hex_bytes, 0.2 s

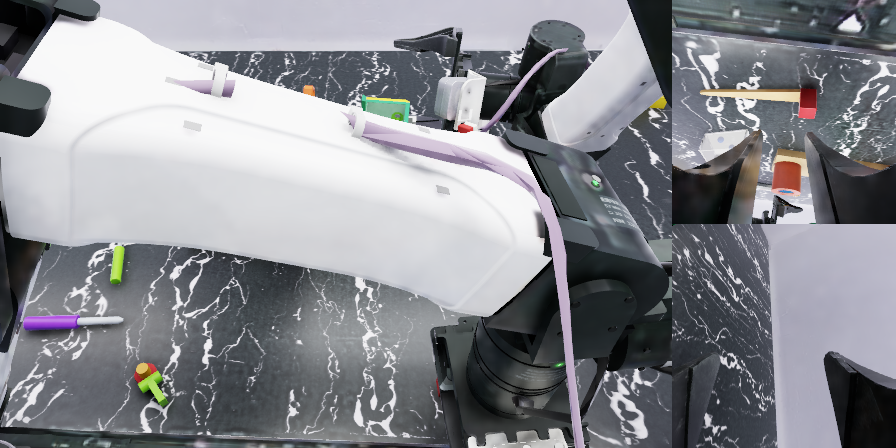R 77 377 595, -98 -1 20, 8 -94 34, 90. L 119 417 195, 9 99 7, -100 9 -3, 37. Camera 483, -1 74 67, 100 2 0

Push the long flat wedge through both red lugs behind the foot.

80080080080080080000E8068018037F97FD7FF9A6
